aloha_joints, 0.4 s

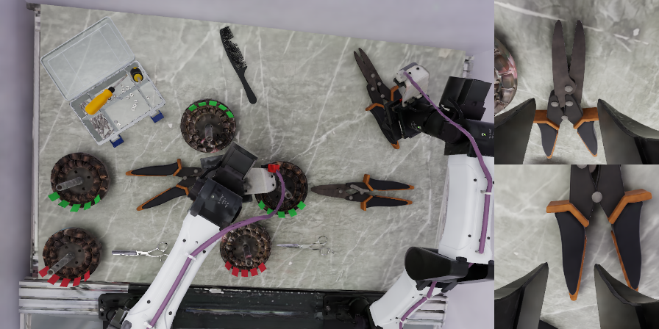R joints -5 147 139 -67 -12 -36, 530 -334 63, 29 19 -94, 54 -84 0, 46. L joints -30 123 101 -63 5 47, 365 109 68, 3 -14 -99, -97 -23 0, 63. Camera 477 96 804, -10 -8 -99, 5 -100 8
[-0.517, 2.154, 1.765, -1.095, 0.095, 0.818, 0.72, -0.084, 2.559, 2.434, -1.171, -0.211, -0.628, 0.53]

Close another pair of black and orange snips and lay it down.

[-0.520, 2.159, 1.774, -1.081, 0.118, 0.822, 0.72, -0.084, 2.559, 2.434, -1.171, -0.211, -0.628, 0.52]
